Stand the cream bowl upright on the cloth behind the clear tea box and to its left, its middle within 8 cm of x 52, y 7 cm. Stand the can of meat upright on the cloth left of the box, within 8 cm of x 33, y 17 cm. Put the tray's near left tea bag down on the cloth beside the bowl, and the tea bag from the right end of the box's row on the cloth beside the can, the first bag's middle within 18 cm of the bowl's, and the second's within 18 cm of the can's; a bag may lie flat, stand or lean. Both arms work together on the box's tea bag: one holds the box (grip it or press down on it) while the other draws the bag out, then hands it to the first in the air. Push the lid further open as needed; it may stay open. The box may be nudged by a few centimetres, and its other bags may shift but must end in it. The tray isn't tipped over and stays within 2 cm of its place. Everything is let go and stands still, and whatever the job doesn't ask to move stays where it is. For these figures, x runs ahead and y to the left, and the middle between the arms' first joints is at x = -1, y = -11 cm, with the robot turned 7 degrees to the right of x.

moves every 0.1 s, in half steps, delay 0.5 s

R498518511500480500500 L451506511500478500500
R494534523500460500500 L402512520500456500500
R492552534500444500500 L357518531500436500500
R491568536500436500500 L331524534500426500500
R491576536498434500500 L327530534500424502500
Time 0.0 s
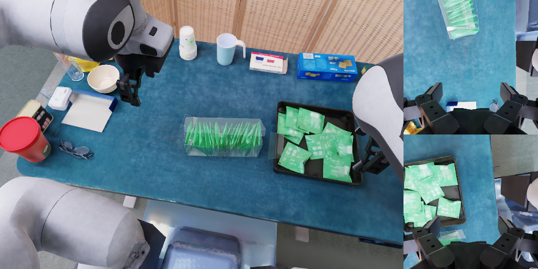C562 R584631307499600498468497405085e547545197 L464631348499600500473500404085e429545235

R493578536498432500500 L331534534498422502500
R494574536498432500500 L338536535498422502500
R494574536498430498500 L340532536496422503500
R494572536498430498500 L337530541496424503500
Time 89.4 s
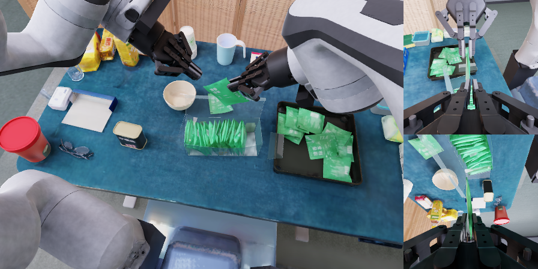C562 R517622346433570524466500406008e557537219 L497619352576557471464499407009e428538261

L538526499502494498500
L533522500502494498500
L531520502502494498500
L529520503504494497500
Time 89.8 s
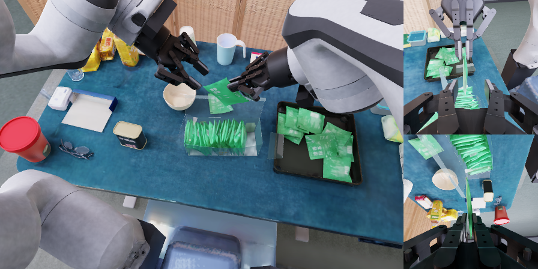C562 R517622346433570524466500406008e557537219 L500621350575558469463498407040e429538261

L531520500504494497500
L531520500502494498500
L531518500502494498500
L529518501502494498500
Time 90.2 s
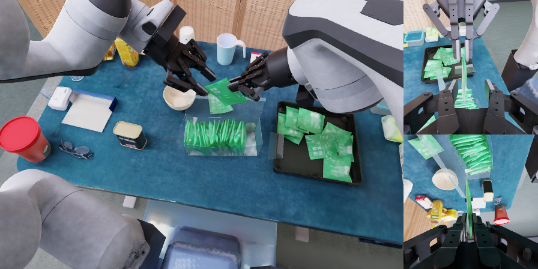C562 R517622346433570524466500406008e557537219 L504625348575558468462498407041e430537262

L523516504504494497500
L519512505504494497500
L516510507502494498500
L514508508502492498500
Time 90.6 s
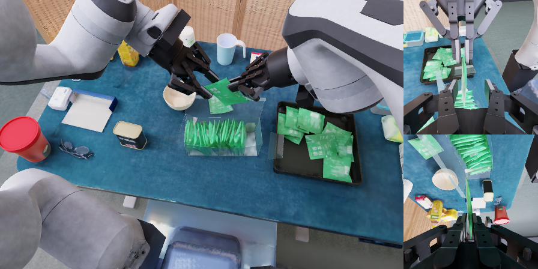C562 R517622346433570524466500406008e557537219 L506626347575558468462498407041e430537263

L514508508502492498500
L514508508502494498500
L511506504
L508504500
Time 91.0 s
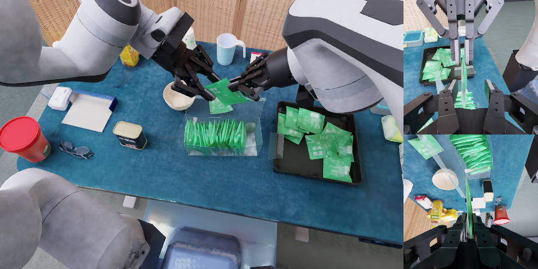C562 R517622346433570524466500406008e557537219 L508627347575558468462498408041e430537263

hold
hold
L496498503
L496498503
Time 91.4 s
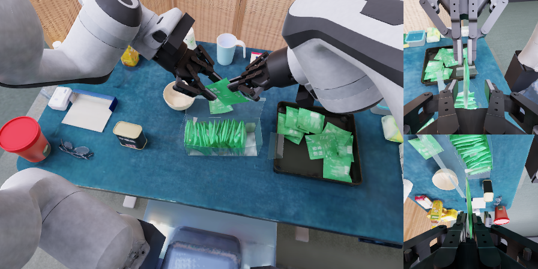C562 R517622346433570524466500406008e557537219 L509628347576557470464499407041e430537263

hold
hold
L502498498500500500460
L502498498500500500460
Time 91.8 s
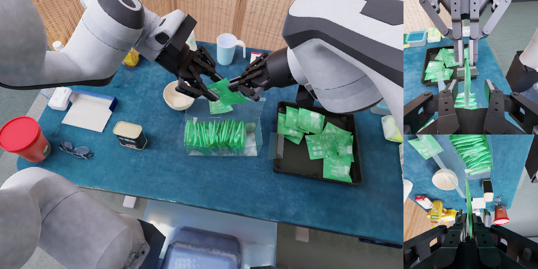C562 R517622346433570524466500406008e557537219 L510629347577557470465499407041e430537264

L500498498500500500463
L500498498500500500473
L500498498500500500482
R505498505 L501498496500502500490
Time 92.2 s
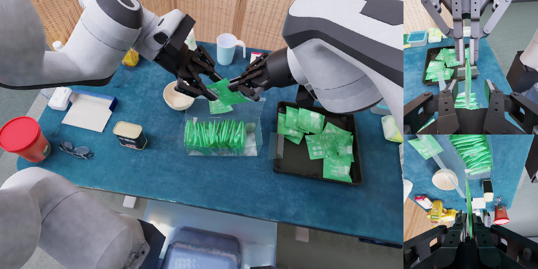C562 R517622346433570524466500406007e557537219 L509628348577557471465499406039e430537264

R505498505 L501498496500502500490
R505498505 L501498496500502500490
R505498505 L501498496
R505498505 L501498496
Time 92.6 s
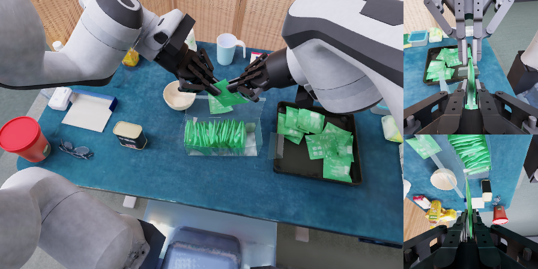C562 R516622345433570523466499406007e557537219 L509629348577557471465500406010e430537264

R505498505 L501498496
R505498505 L501498496
R505498505 L501498494
R505498505 L501498494
R505498505 L501498494
R505498505 L501498494
R505498505 L501498494
R505498505 L501498494
R505498505 L501498494
R505498505 L501498494
R505498505502502498529 L501498494
R505498505502502498529 L501498494
R505498505502502498527 L501498494
R500498500500502500518 L499498496
R498498498500500500509
R495498497 L496498501
R495498497 L496498501
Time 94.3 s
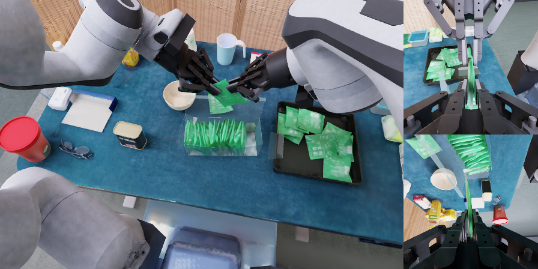C562 R516622346433570524466500406014e557537219 L510629348577557471465500406010e430537264

R495498497 L496500501
R495498497 L496500501
R495498497 L496500501
R495500497 L496500501
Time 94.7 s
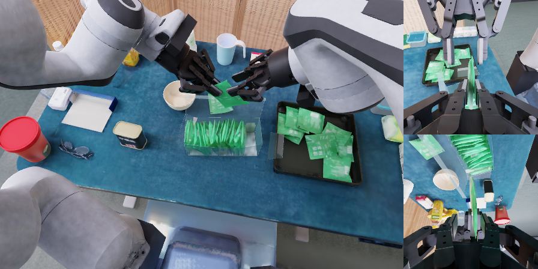C562 R517622346433570525465500406036e557537219 L510628347577557470464500407010e430537264

R496500499 L496500501
R519480490 L496500501
R542460484
R541462482
R564464474495500497500 L472504493
R579472467495500495500 L446506486
R575480468493500493500 L441504487
R579498465489500486500 L427506481498498509491
R578516461485500476500 L420508476495500515491
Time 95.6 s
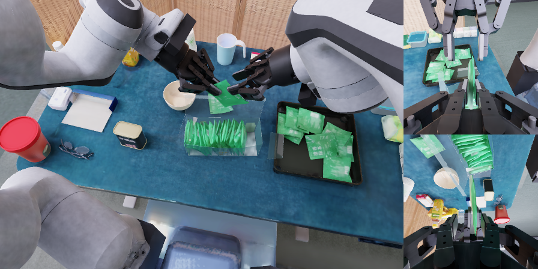C562 R518619346433570526465501406036e557538217 L510628348577557471465500406010e430537263

R580528461482500469500 L415510471492500522491
R586538457482500467500 L413510472490498524491
R590544457482502467500 L411510472490496524491
R592548456482502467500 L411510470490496522491
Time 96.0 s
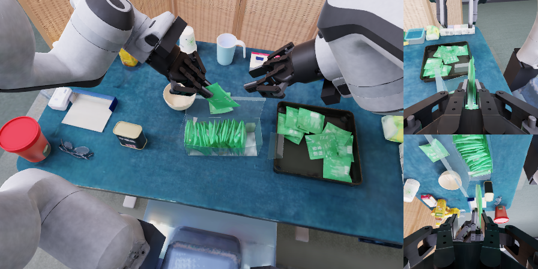C562 R527614343435571526465502406036e557539212 L503629346576558470464499407010e429538261

R570540462485502474500 L435506478491496518491
R562538462485502476500 L435510478491496518491
R560538462486502478500 L432516476490496520491
R564540460485502476500 L422522474488496525491
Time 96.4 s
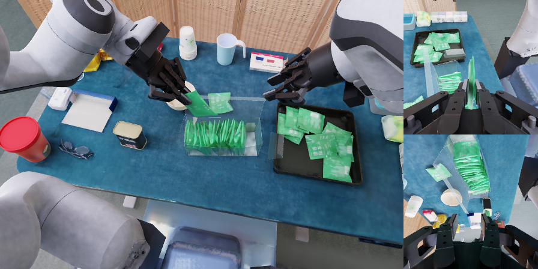C562 R538618339445581522466502406036e556539210 L490632342569565467462493408010e427538256

R552534464488502480500 L439516481491496518491
R545528467489502484500 L444528482490496522491
R537524471491502485500 L445542480489496527491
R537522471491502485500 L443554478487498531491
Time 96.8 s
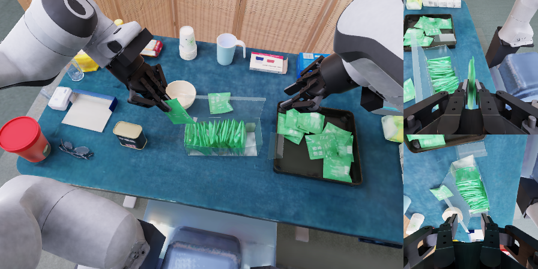C562 R548623336455588518466502406036e555539210 L478634338562570465463486408009e427539252

R530518474492502489500 L454570482486498535491
R522514478492502491500 L463584489487498539491
R517512481495502493500 L477586496489498537491
R515510481495502493500 L488596502489498539491
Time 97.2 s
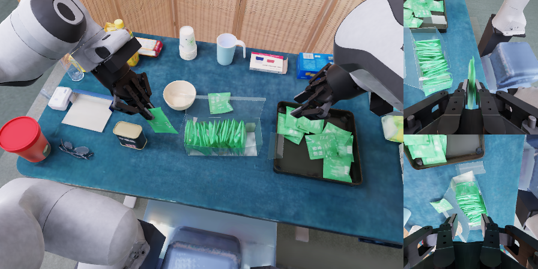C562 R555626333462591515466501406036e554539210 L467638335553575461465478409009e428540250

R515510481495502495500 L497602507489498539491
R515510481495502495500 L502608510489500539491
R513508483495502495500 L504612509489500539491
R508504488 L506612511489500539491
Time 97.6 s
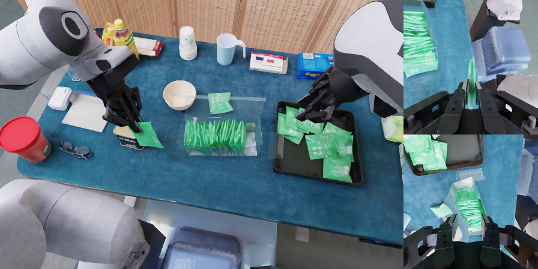C562 R557628332465593514466501406036e553539210 L459647330541580456469467411009e429539252

R503502493 L508598511490500534491
L510588512491500530491
L511578514494500523491
L510568519498500521491
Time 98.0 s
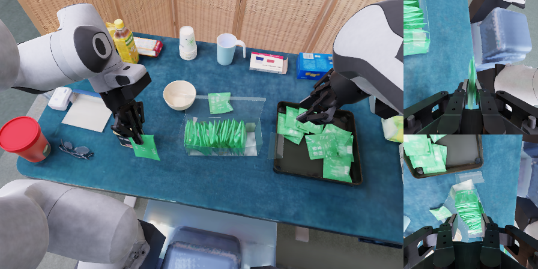C562 R558628331467593513466501406036e553539210 L458660328527583451475457413009e433537261

L510550522499500514491
L511544524500500512491
L511538524501500508491
L511538524503500507491
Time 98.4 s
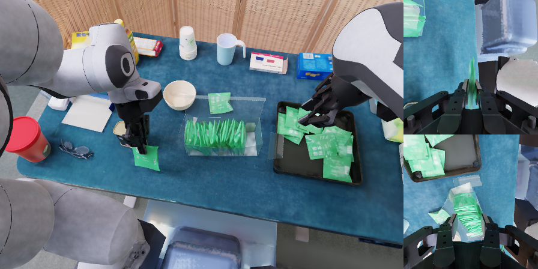C562 R559629330468594512466500406036e552540209 L458673326514583446481449416009e437537274

L510536522503498506491
L510534522503500506491
L512534522
L514534522
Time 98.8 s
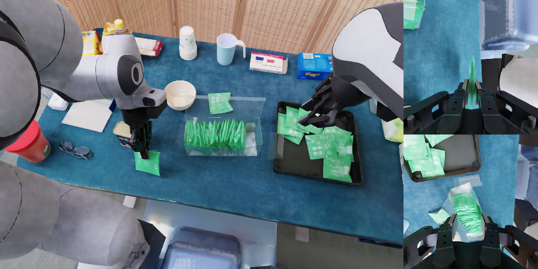C562 R559629330468594512466500406036e552540209 L458679326510582444483446417009e440537281

L514532522
L514526522
L516522521
L516518521
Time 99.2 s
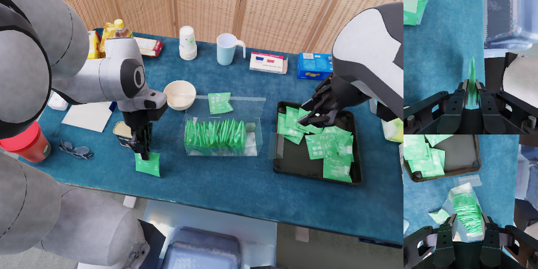C562 R559629330468594512466500406036e552540209 L457682326509583444484446417009e441538284

L516516521
L516514521
L516514521
L515514517
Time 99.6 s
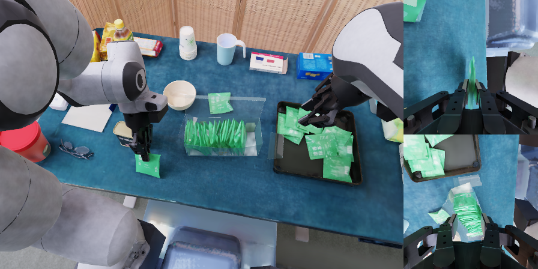C562 R559629330468594512466500406036e552540209 L457685326508583444484446418009e442538286

L510510512
L505506507
L500502502
hold
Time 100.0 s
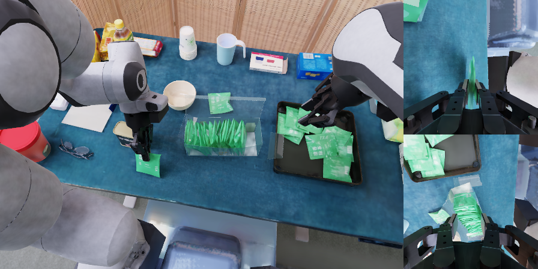C562 R559629330468594512466500406036e552540209 L457685327507583445484446417009e442539287

hold
L498496498
hold
hold
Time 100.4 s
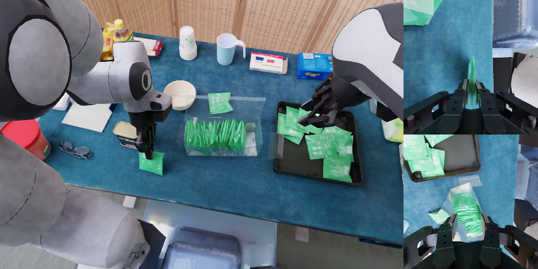C562 R559629330468594512466500406036e552540209 L459687329507583445484447417009e443539290

hold
hold
hold
hold
hold
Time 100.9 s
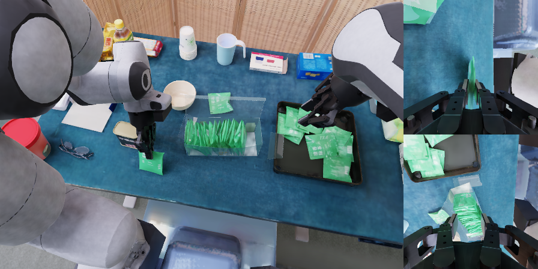C562 R559629330468594512466500406036e552540209 L459687329507583445485447417009e443539290

hold
hold
L499498496
L499500496
L499500496
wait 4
